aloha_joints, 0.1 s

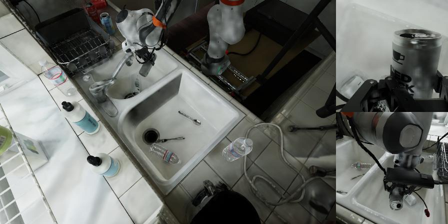R joints -14 4 -14 -136 -5 124 -47, 367 -219 -25, -29 4 -96, -34 93 14, 50. Camera 737 434 723, -28 -36 -89, -78 62 0
[-0.250, 0.066, -0.241, -2.367, -0.086, 2.171, -0.817, 0.57]

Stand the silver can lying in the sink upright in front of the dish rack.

[-0.248, 0.028, -0.253, -2.284, -0.319, 1.958, -0.801, 0.57]
